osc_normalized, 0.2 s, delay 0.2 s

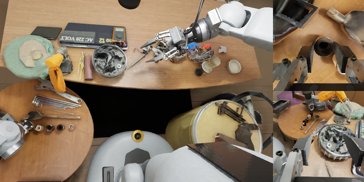R 421 46 187, -25 87 -44, 94 32 10, 54. L 193 526 -130, 14 14 -98, 70 -71 0, 34. Camera 149 201 705, 25 -21 -95, -5 -98 20

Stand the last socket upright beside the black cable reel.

[0.000, 0.000, 0.000, 0.000, 0.000, 0.000, -0.11, -0.004, -0.001, 0.045, 0.002, -0.003, -0.002, -0.11]
